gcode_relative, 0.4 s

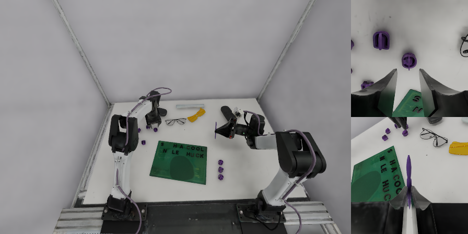R 371 -156 135, 37 92 -10, 86 -38 -33, 6. L 471 212 51, 30 11 -95, 31 -95 -1, 36. Camera -115 52 825, 64 3 -76, 1 -100 -3

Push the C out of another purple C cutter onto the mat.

T1 G91 G1 X0.0 Y0.0 Z0.0 A0.0 B0.0 C0.0 S0.0
T2 G91 G1 X-3.0 Y0.4 Z-10.5 A0.1 B0.6 C-0.1 S37.4
